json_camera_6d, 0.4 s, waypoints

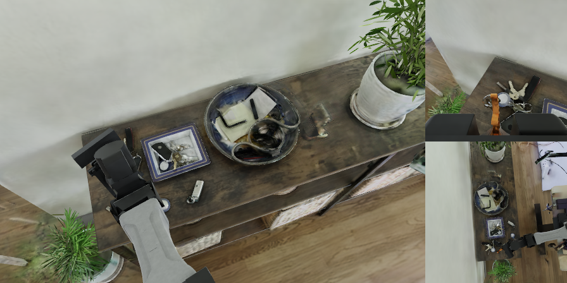R -234 83 728, -56 -24 79, 72 -61 32, 8. Camera 757, 0 -50 -87
{"arm": {"position": [-0.234, 0.083, 0.728], "rotation": [-0.410, -0.752, -0.516, 0.721, -0.613, 0.322], "gripper": 0.008}}

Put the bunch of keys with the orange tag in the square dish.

{"arm": {"position": [-0.234, 0.057, 0.686], "rotation": [-0.368, -0.713, -0.597, 0.723, -0.623, 0.298], "gripper": 0.000}}
